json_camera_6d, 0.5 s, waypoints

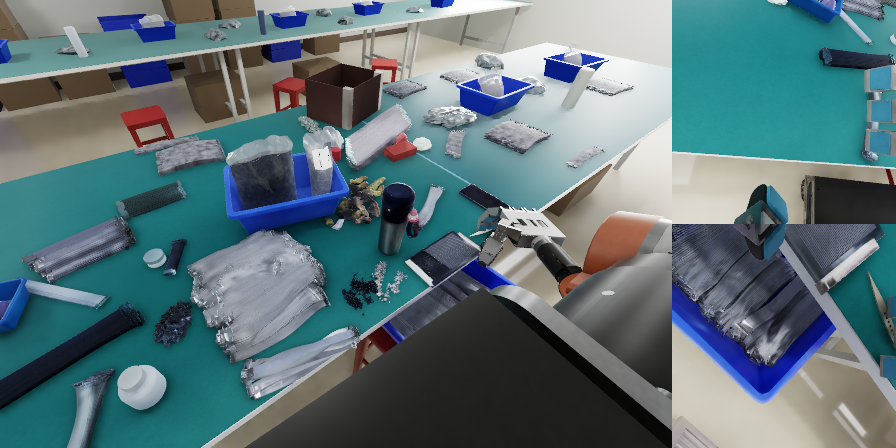R 432 79 819, -9 79 61, -63 43 -65, 123, tips -100 -42 147, -152 -185 136, -128 -210 131, -91 -215 134. L -603 445 191, -32 57 76, 26 -72 64, 102, tips -103 47 144, -132 167 143, -104 185 141, -73 196 139. Base. Head -32 44. Camera 649, 1 -72 -69
{"right": {"position": [0.432, 0.079, 0.819], "rotation": [0.771, 0.445, -0.456, -0.630, 0.427, -0.649], "gripper": 0.123, "thumb": [-0.100, -0.042, 0.147], "index": [-0.152, -0.185, 0.136], "middle": [-0.128, -0.210, 0.131], "ring": [-0.091, -0.215, 0.134]}, "left": {"position": [-0.603, 0.445, 0.191], "rotation": [-0.913, -0.399, -0.081, 0.258, -0.721, 0.643], "gripper": 0.102, "thumb": [-0.103, 0.047, 0.144], "index": [-0.132, 0.167, 0.143], "middle": [-0.104, 0.185, 0.141], "ring": [-0.073, 0.196, 0.139]}, "base": [0.000, 0.000, 0.000], "head": [-0.558, 0.768]}

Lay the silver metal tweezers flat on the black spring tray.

{"right": {"position": [0.427, 0.080, 0.819], "rotation": [0.724, 0.484, -0.492, -0.682, 0.397, -0.614], "gripper": 0.121, "thumb": [-0.100, -0.041, 0.148], "index": [-0.151, -0.184, 0.137], "middle": [-0.127, -0.209, 0.131], "ring": [-0.092, -0.216, 0.134]}, "left": {"position": [-0.602, 0.445, 0.191], "rotation": [-0.912, -0.403, -0.076, 0.264, -0.719, 0.643], "gripper": 0.102, "thumb": [-0.102, 0.047, 0.144], "index": [-0.131, 0.165, 0.143], "middle": [-0.103, 0.183, 0.142], "ring": [-0.073, 0.196, 0.139]}, "base": [0.000, 0.000, 0.000], "head": [-0.555, 0.768]}
